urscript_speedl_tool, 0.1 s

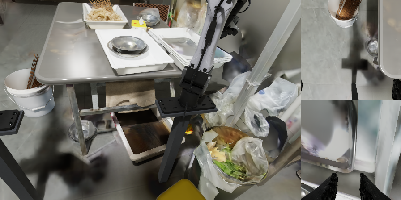R 292 280 770, -17 94 30, 36 35 -87, 27. L -537 114 576, -12 89 44, 97 0 25, 94. Camera 427, 8 64 76, 99 -12 0

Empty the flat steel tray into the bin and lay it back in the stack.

speedl(in_tool([-0.001, 0.005, 0.005, -0.04, -0.01, 0.01]), a=5) # right
rq_move(179) # right
speedl(in_tool([0.000, 0.000, 0.000, 0.00, 0.00, 0.00]), a=5) # left
rq_move(0) # left
